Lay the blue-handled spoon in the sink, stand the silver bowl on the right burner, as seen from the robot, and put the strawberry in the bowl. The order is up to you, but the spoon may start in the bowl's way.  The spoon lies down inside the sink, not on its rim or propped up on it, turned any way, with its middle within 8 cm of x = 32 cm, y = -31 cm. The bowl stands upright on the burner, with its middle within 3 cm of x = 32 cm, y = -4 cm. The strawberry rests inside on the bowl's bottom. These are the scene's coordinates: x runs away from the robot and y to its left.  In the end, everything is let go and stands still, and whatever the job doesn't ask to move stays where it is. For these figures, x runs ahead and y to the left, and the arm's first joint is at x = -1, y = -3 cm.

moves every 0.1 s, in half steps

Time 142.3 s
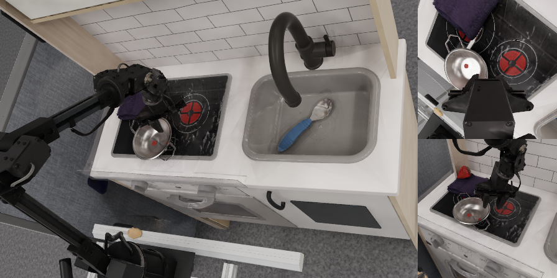C553 R393659350472596497412473460031

hold
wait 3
R496510501
R494520498
R494522500
R496522499
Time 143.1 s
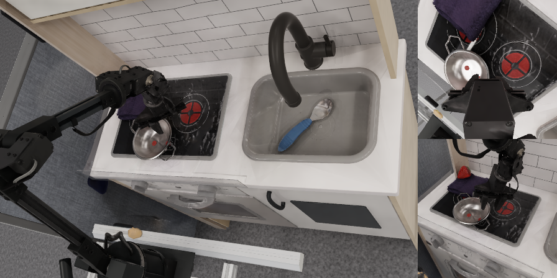C553 R392662350471596496413472460031

R496518499
R496518499
R498516499
R498516499
R497516497
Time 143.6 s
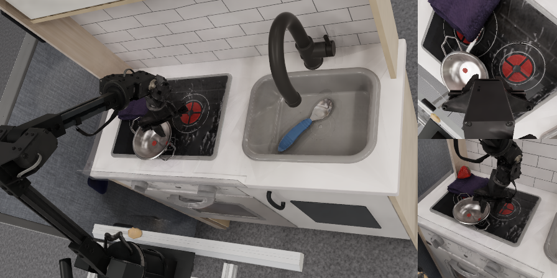C553 R391665350471596496413472460031

R499510498501500498470
R500506500501500498470
R502504501501500498483
R502504499501500498495
R502504499501500498495
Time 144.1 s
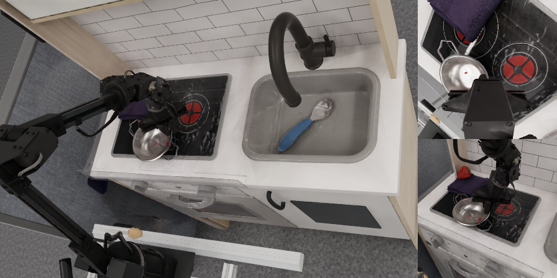C553 R391666350471596496413472460006

R502504499501502498495
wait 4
R511482505
R519460512
R538460526
R558468538
R554478530
R555492524
